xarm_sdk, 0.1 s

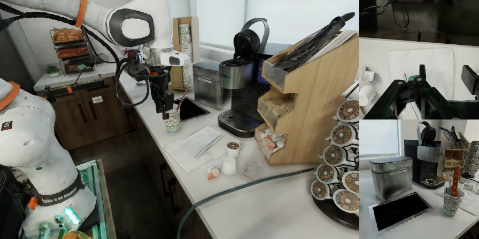R 361 11 191, -8 0 -100, -5 100 0, 54. Camera 189 -540 487, 34 80 -49, 90 -44 -9
arm.set_servo_cartesian([360.6, 11.5, 191.3, 179.8, -4.6, -177.4])
arm.set_gripper_position(522)

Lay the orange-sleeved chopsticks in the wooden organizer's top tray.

arm.set_servo_cartesian([374.3, 36.7, 197.9, 183.7, 6.7, -186.3])
arm.set_gripper_position(359)
